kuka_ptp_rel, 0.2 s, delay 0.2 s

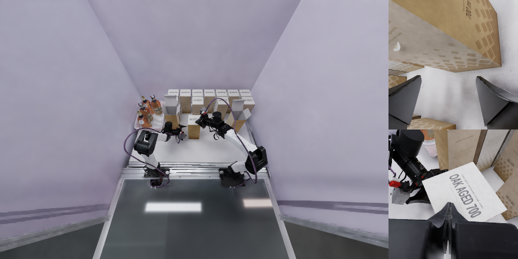R joints 31 80 63 1 -28 -8, 331 -16 268, 48 84 -25, 87 -50 0, 0. L joints -16 103 41 29 54 70, 362 80 74, 25 -92 -31, -76 1 -65, 81. Camera -165 11 956, 53 -1 -85, 0 -100 1

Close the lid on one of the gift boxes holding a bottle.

R: PTP_REL {A1 -0.09, A2 0.04, A3 -0.05, A4 0.20, A5 -0.15, A6 0.16}
L: PTP_REL {A1 0.06, A2 -0.09, A3 0.13, A4 -0.44, A5 0.21, A6 0.49}
L: GRIP(82.6)
